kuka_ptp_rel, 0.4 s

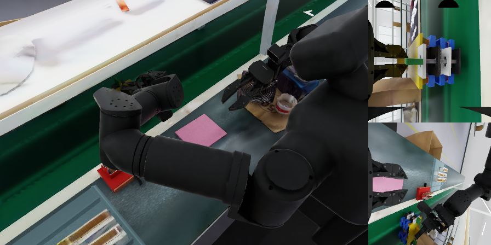R joints -31 -84 59 -132 -41 -4 29, 324 -65 171, 14 89 -44, 98 -5 21, 30. L joints 84 148 60 -95 -65 11 -55, 661 114 130, 88 -1 -48, 1 100 1, 12. Camera -56 497 862, 47 -44 -77, -69 -73 0

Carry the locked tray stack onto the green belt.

R: GRIP(30.0)
L: PTP_REL {A1 0.08, A2 0.04, A3 0.07, A4 0.24, A5 -0.04, A6 -0.14, A7 0.13}
L: GRIP(0.0)
